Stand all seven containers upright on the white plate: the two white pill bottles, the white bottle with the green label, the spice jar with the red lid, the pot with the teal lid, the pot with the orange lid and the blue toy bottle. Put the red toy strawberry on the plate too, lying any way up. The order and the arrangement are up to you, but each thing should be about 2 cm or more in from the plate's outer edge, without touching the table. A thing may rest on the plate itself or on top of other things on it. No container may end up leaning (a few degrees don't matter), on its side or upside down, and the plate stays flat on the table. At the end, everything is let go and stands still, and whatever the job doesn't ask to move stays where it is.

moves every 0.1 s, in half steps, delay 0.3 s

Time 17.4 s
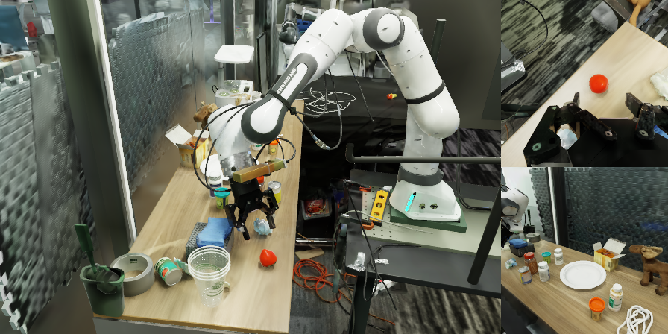C528 R510676475533583455418501443074e580559551

R503536481
R505532487502502505500
R506528489502502505500
R505526491502502505500
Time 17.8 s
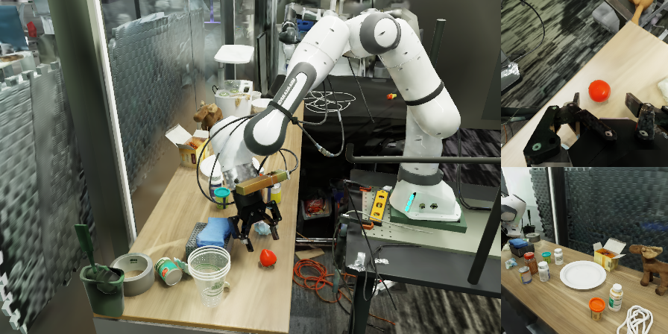C528 R512682471534583455418502443074e578561550

R506526492502502505500
R508526493502502505500
R510526494502502505500
R510526494
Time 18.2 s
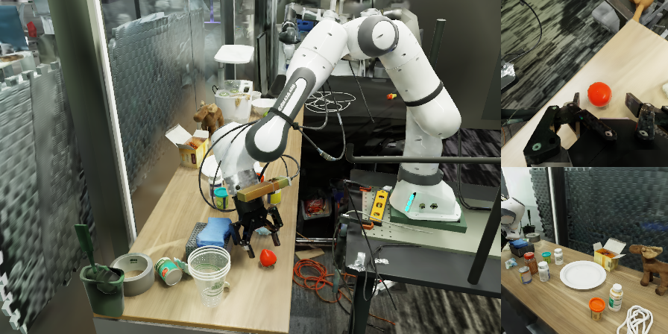C528 R513685470533583455418501443074e577563549

R507522495
R506516497
R504510497
R503508499
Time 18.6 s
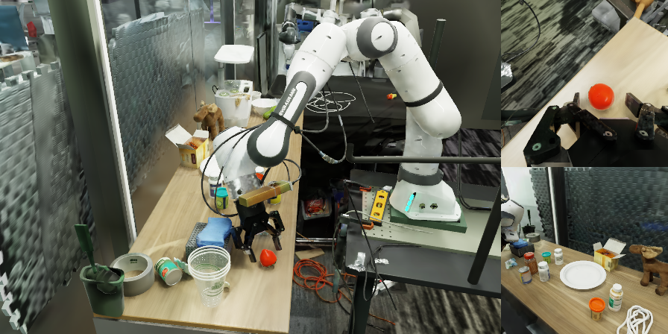C528 R514687469533583455418502443074e576564549

R502508501
R502508501502502505460
R504506500503500504460
R504502500501500503460
